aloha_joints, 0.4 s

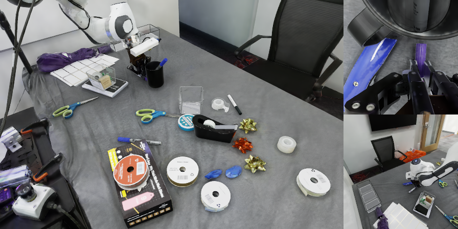R joints 9 54 9 -87 -31 139 -60, 680 176 15, 9 -19 -98, -99 -13 -7, 14. Camera 264 -724 629, 40 63 -67, 82 -57 -6
[0.163, 0.945, 0.162, -1.513, -0.543, 2.425, -1.050, 0.16]

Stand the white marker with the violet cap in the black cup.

[0.163, 0.867, 0.176, -1.587, -0.542, 2.416, -1.034, 0.00]
